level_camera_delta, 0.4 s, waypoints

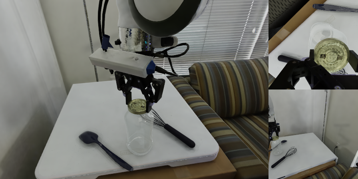R 5 262 361, -1 100 0, -83 -1 56, 65. Camera 433, -1 50 87, 100 3 0

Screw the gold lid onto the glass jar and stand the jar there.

R503505497500547499459
